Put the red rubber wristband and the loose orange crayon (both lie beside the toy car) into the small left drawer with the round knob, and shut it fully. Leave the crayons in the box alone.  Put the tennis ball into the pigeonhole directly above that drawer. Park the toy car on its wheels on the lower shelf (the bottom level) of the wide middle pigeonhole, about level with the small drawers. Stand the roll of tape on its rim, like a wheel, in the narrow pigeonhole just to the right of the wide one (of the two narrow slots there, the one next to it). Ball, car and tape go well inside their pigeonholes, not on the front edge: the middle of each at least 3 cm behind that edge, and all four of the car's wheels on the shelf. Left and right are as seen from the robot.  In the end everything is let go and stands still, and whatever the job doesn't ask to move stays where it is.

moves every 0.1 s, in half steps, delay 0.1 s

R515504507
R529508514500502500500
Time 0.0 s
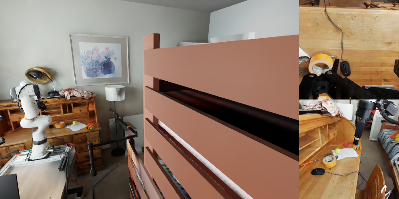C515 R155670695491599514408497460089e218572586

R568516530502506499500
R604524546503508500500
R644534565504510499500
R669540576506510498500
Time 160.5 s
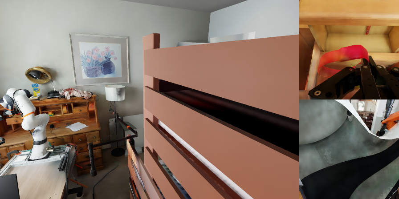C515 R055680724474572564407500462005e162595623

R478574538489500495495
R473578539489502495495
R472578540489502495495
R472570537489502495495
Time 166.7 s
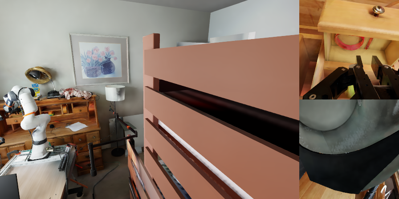C515 R062679719474584548413501450023e172589627

R492500506
R493498507
R495500506
R495502506
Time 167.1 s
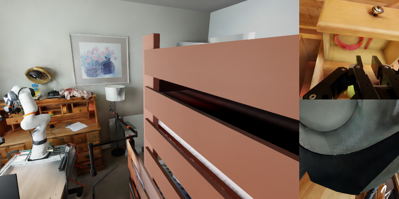C515 R062679719473583548413501450023e172589627

R495502503
R495504503
R497504502
R497504502
R497502502
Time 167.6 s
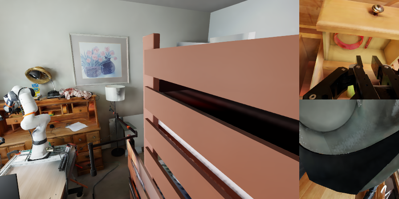C515 R061679719472583548413500450023e172589627

R497500502
R498500504
R498498504
R498498504
R497498502
R497498502
R497498502
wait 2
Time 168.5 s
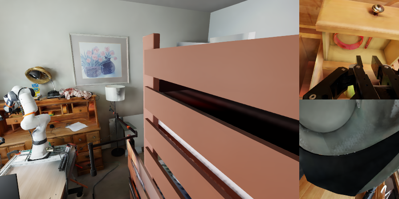C515 R061679719472583548413500450023e171589628

hold
hold
hold
R507500493497502507484
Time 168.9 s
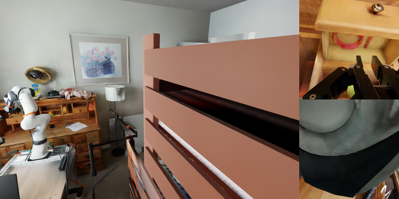C515 R061679720472583548413500450023e171590628

R512500486496504512484
R528502470490508527487
R547506452485514540500
R567506433478518552500
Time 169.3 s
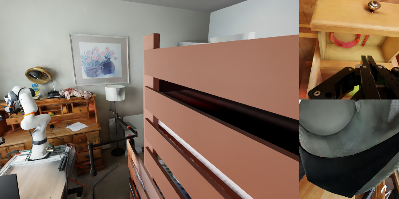C515 R060680719466581548413493451007e172589628

R584502418474520557500
R589510415475520555500
R587522416475518552500
R570548433479514537500
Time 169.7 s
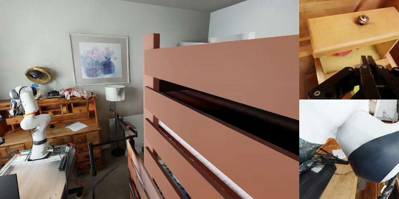C515 R066682713448573544416465459007e178585627

R556570451484512526500
R536580472490510514500
R521584488493508507500
R509570506496506505500
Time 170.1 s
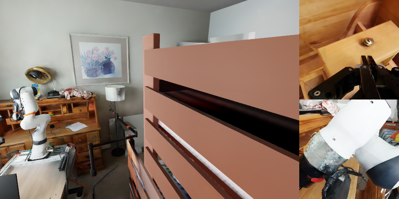C515 R072691706441569542420452465007e178586628

R501554519
R495528535
R489512547
R484500550
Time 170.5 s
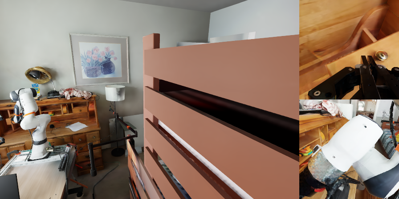C515 R073700708441569542419451466007e173590632

R482498547
R479500554
R476502563
R470502575
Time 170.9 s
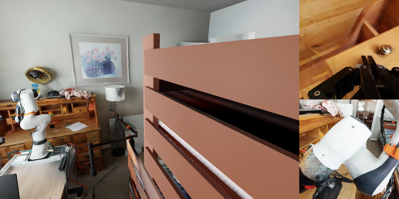C515 R070700715440568542420450466007e172594637

R469502584
R469502581
R471502577
R474504563
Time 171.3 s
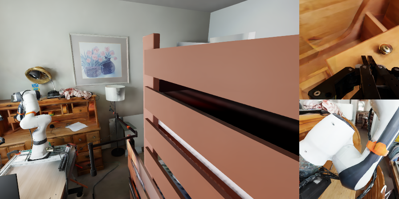C515 R066700725440568542420450467007e173598644

R477504553
R481504543
R484504536
R487504526
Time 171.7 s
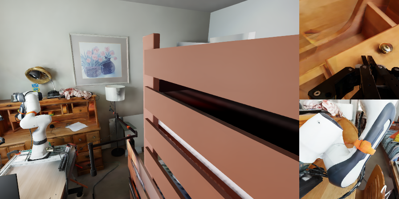C515 R063700733440567542420449468007e174603650

R489504523
R490504517
R493504515
R494504512
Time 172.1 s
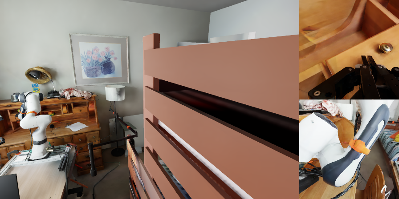C515 R062700736439567543420448469007e174605652

R494504512501498494500
R495504511
R496502512
R496502512
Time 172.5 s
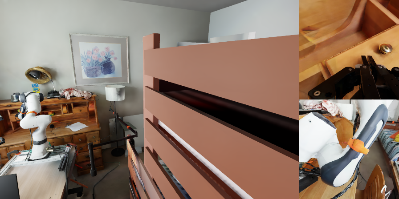C515 R061700736440568542420449469007e175605653

R496502512
R496502512
R496502512
R496502512
R496502512
R505494507
R513484501
R532470487502498496540
R552454473502498496540
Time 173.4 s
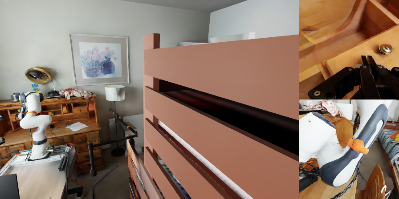C515 R061700736440568542420449469008e175605652

R577444450502498496540
R596440427502498496540
R599452415501498494540
R595462413498498494540
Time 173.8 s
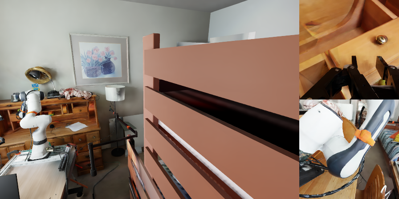C515 R067693734439567543421448468042e180599650

R583472427498500494540
R570480440499500496532
R552488453498500497523
R539494465498500497514
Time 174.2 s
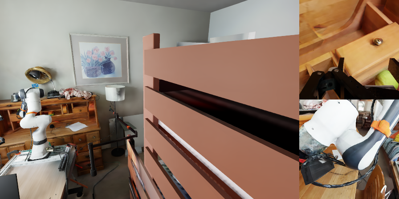C515 R075689727440567543420450467080e185591644

R530496474
R524496478
R521496478
R519496479
